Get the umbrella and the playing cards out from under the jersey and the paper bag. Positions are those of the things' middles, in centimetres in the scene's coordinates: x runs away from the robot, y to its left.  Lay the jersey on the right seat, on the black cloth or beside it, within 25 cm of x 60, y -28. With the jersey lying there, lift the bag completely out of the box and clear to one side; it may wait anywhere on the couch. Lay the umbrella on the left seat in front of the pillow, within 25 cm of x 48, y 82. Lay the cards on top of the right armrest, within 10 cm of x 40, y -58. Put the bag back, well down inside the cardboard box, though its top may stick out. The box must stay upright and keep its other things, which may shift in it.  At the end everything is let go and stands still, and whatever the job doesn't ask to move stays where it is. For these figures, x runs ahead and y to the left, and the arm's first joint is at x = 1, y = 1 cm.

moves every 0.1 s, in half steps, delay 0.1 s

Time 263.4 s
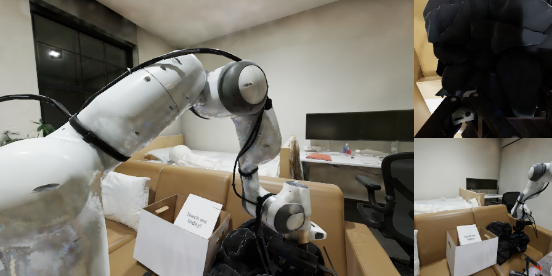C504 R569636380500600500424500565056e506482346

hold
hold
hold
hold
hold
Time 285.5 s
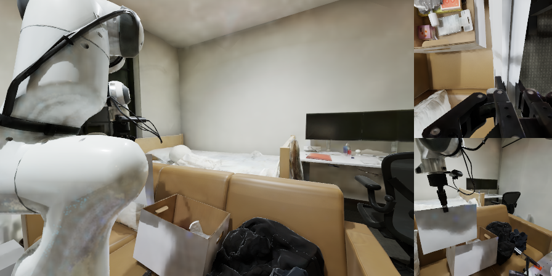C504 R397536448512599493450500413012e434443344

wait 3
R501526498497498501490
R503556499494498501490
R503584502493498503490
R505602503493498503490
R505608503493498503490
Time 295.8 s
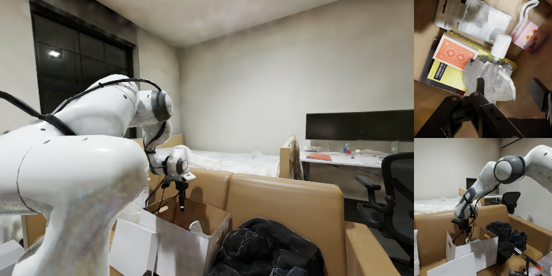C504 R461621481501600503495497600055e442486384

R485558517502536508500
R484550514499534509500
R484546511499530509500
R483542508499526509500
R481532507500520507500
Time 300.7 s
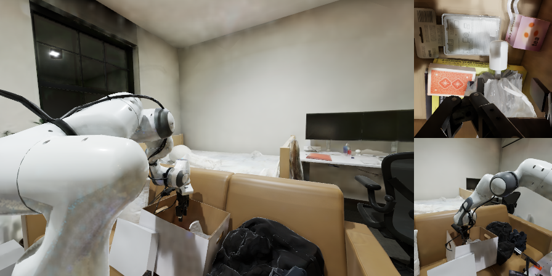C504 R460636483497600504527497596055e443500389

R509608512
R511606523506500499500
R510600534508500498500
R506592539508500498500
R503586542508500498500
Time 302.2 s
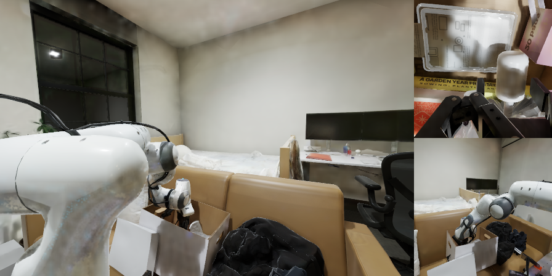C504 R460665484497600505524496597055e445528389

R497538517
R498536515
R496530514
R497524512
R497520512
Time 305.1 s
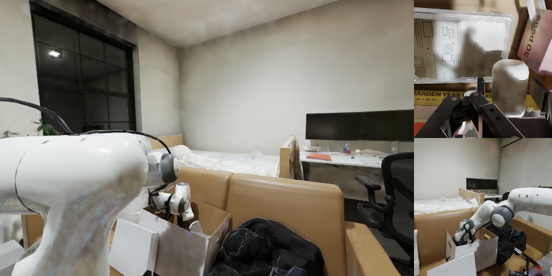C504 R460671486497600506526495596053e446537387

R500496500500500500460
R500496500500500500460
R499496502500500500467
R499498502500500500472
R499498502500500500474
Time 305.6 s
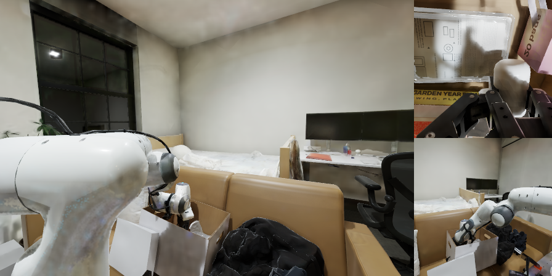C504 R460671486497600506526495596026e446536388

R499498502500500500474
R499498502500500500474
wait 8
R504472498
R506442494
R505400477497488501490
R503366462496474502490
R496346441495464504490
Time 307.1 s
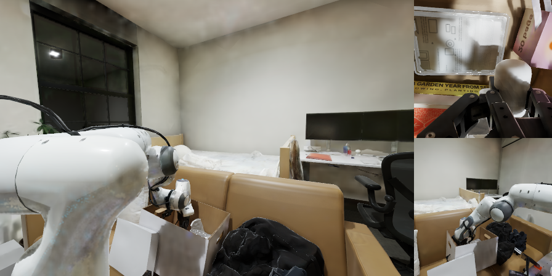C504 R460664486498600505524496597026e446528389

R490336428495458504490
R483330424496454507490
R484376438499466506490
R483378436499466506490
R482376437498464503490
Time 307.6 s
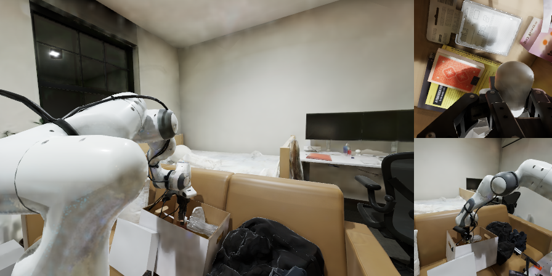C504 R460637478495600501503499600026e445497388

R481360439499460502490
R477342450500460500490
R472330457501460498490
R468326464502460497490
R462328470502460497490
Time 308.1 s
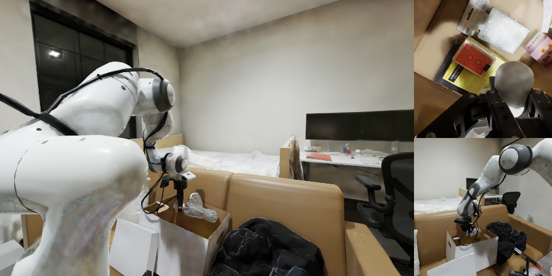C504 R458612470496600499480500598026e445475379

R442340472503460495490
R426352475504460493490
R410392482506462494490
R404426488506462494490
R405452493508464495490
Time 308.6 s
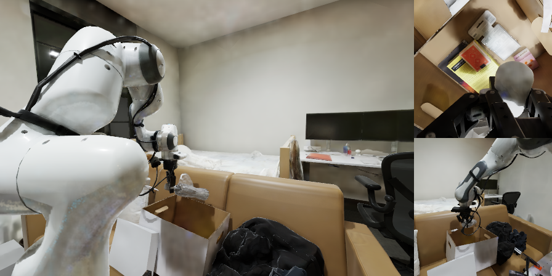C504 R446586465500600500458500591026e441457365

R432472500507472497490
R434484508508472498490
R431490516511472497490
R418494522514468497490
R429494524513474498490
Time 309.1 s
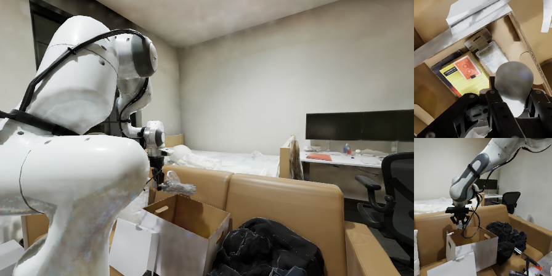C504 R431582462501600501443500582026e437454361

R421494524513472498490
R419494525513472498490
R410496527515468498490
R426496529513474498490
R421498529513472498490
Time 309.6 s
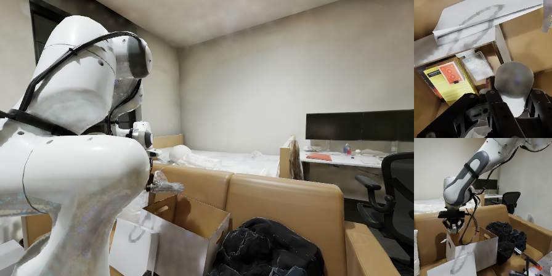C504 R416583461502600504431498572026e433454360

R417500531514472499490
R406502534514468499490
R421504533513474501490
R415506535513472501490
R413508538513470501490
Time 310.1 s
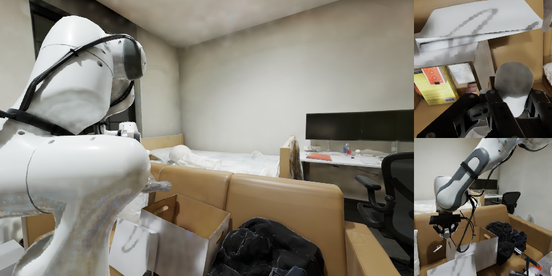C504 R401583460502600508420497560026e429454360

R402508541514468499490
R415506542512474500490
R407506544513474501490
R403506546513472501490
R395506548513468501490
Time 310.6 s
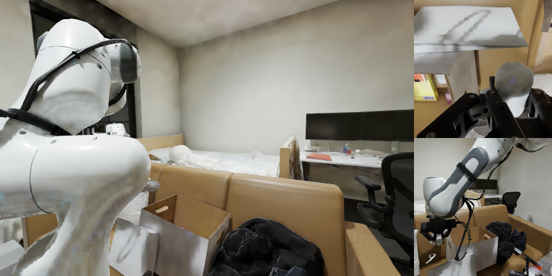C504 R388585459503599512412497547026e425456360

R410506548512474503490
R405506547512472503490
R400506549512472503490
R391508548513468501490
R403506546512474503490
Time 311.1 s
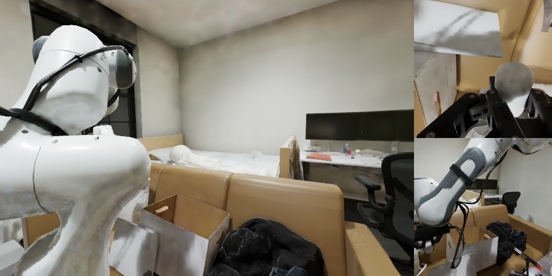C504 R373586459502599515405497532026e421458362

R399510546512472503490
R396512546512472503490
R387516546514468504490
R402514545511474505490
R403524543511474505490
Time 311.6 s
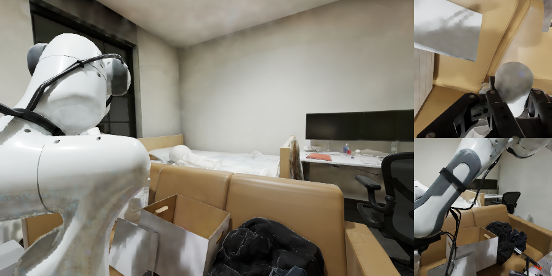C504 R358588459500598519401497516026e415463364

R402534545511472505490
R396544544514468504490
R408538542511474505490
R415552539511480505490
R421562541512484507490
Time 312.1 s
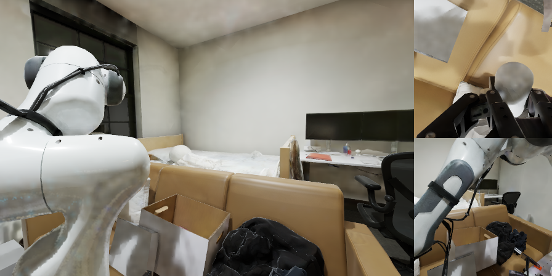C504 R345594459498598522400498500026e410470367

R421574541515486507490
R435564540512490507490
R445572539513492506490
R454578540515496507490
R459588540515496507490
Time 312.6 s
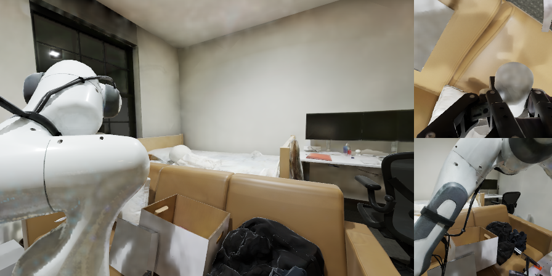C504 R338606459496597524400498493026e405479370

R463574538515498507490
R466578536515498507490
R472580534515498507490
R473590533515496507490
R474574531512496507490
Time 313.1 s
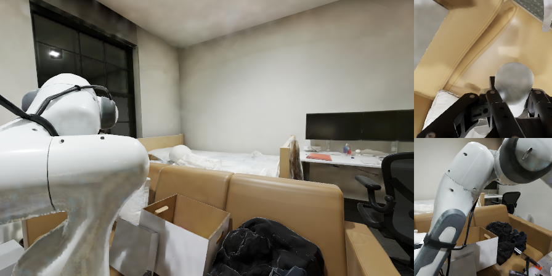C504 R337621459496596527400498491026e400488373

R474580531514496508490
R474584531514496508490
R477592530515496507490
R473578528514496508490
R472582527514496508490
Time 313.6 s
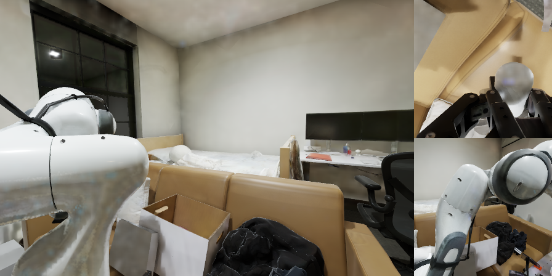C504 R338636458495595530401498488026e397499374

R472586527514496508490
R474594526515496507490
R473580525514496508490
R472584523514494508490
R472588523515494509490
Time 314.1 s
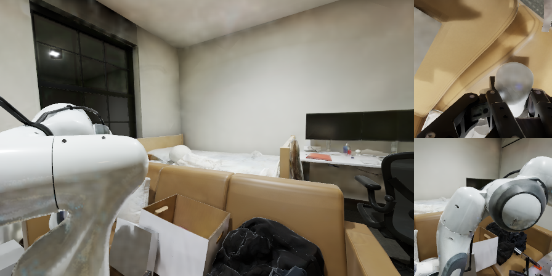C504 R339651458494594533401498487026e394512374

R474596524515494509490
R472582523514494508490
R471582520514494508490
R471576520514496508490
R471570520513496510490
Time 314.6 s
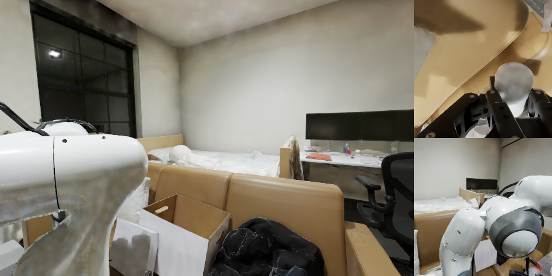C504 R339665458493593536401499484026e393526373

R470554519513496510490
R470548519510496511490
R473544516508498510490
R475542513506498509490
R478538512506498509490
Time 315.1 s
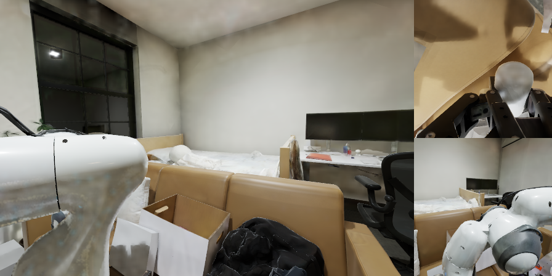C504 R338672459492592538401499483026e394536372

R481536512505500508490
R482536510505500508490
R485536509503500507490
R486536508503500507490
R487536506503500507490
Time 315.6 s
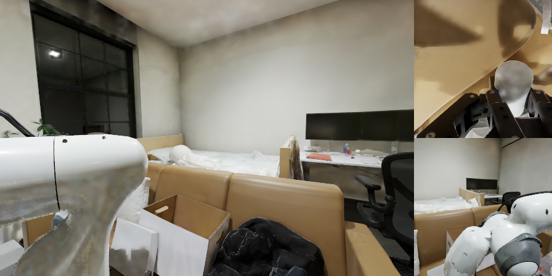C504 R337676460491591540402498482026e396542371

R487530506
R488526504
R488520504
R488518504
R491516504
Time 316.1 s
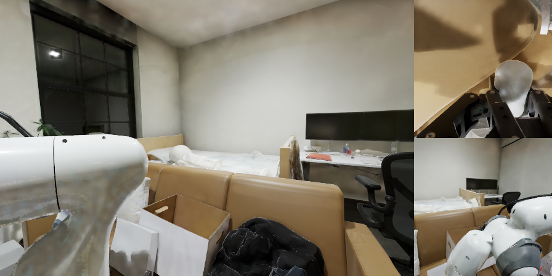C504 R337678460490591540402497482026e397545370

R491516504
R491514504
R489508503
R488502504
R488496504
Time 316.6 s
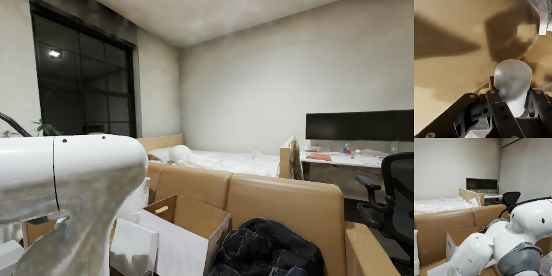C504 R337681460489591541402496483026e398549369

R491494504
R491492504
R493492503
R493492503
R496492502
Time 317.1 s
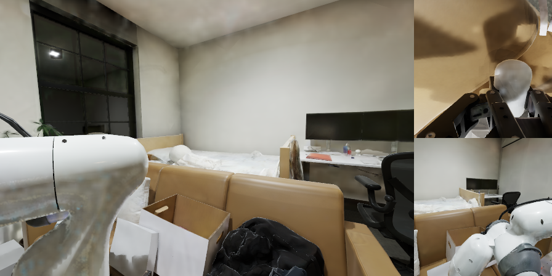C504 R336681460488591541402495482026e399550369

R498494503
R498494503
R499494502
R499496502
R499496502
R499496502
R500494500500500500514
R501494498500500500511
R501492498498500499540
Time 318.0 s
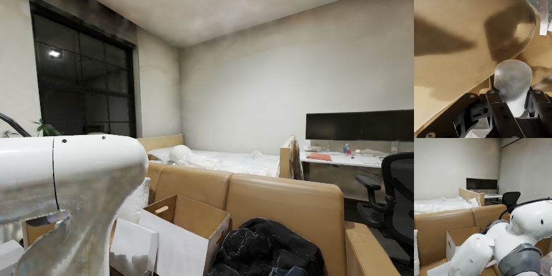C504 R336681460488590541402495482029e399550369

R503494495498500499540
R505490491498500499540
R508486486499500497536
R511458479498500496527
R514428473497502498518
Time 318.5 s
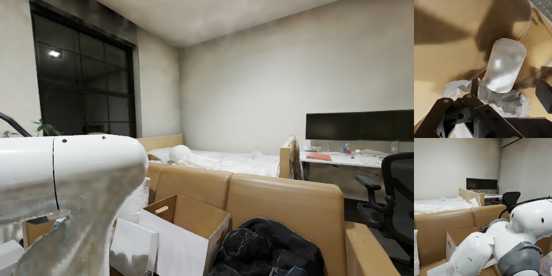C504 R334678462487590542402495481071e398547369

R520390468497504498509
R529362461498504496500
R538344458490508494500
R547336451482512491500
R553332453475514491500
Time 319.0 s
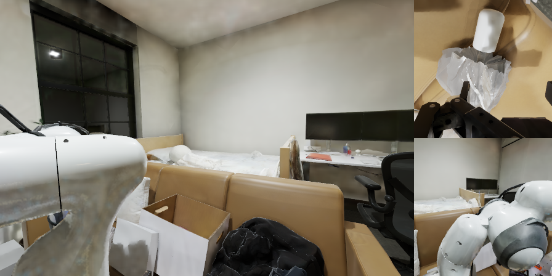C504 R331658462486589543402494481085e392525371

R555334449471516489500
R551336447469514490500
R549340448469512490500
R550344449469512490500
R551346452468512492500
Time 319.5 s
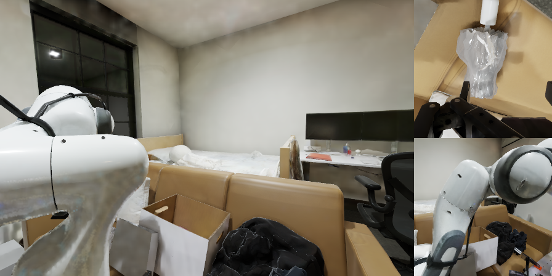C504 R335627461494595532400496492085e397495373

R565354455469514493500
R580362462471514494500
R610386467476514497500
R633406471479514499500
R639442473483514501500
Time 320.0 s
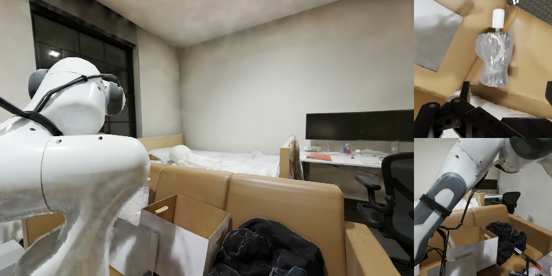C504 R345599460499599517400498502085e409475370

R634468472486512503500
R622486470489512503500
R587496469492508502500
R581498472492508505500
R582498478494510506500
